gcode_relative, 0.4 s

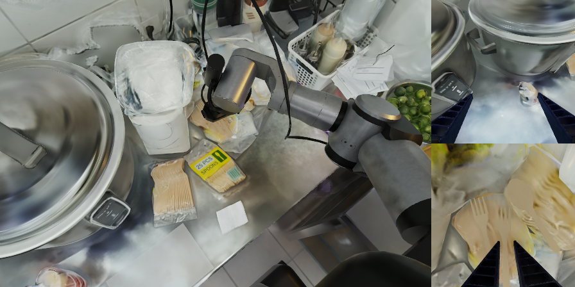R 515 -262 26, 31 -5 -95, -18 -98 0, 24. L 348 418 261, 76 -31 -57, -38 -92 -1, 103. Camera 200 0 775, 31 -24 -92, -61 -80 0

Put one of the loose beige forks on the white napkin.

T1 G91 G1 X1.1 Y0.1 Z2.6 A0.0 B-0.1 C0.0 S19.2
